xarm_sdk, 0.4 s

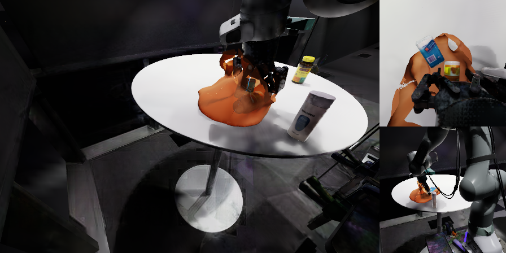R 526 133 55, 1 -33 -94, -100 -4 0, 78. Camera 289 524 253, 64 -44 -62, -54 -84 4
arm.set_servo_cartesian([526.5, 133.5, 55.0, 179.8, -19.1, -87.4])
arm.set_gripper_position(761)

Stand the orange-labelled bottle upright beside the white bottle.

arm.set_servo_cartesian([525.4, 146.4, 22.3, 179.8, -19.1, -87.9])
arm.set_gripper_position(758)
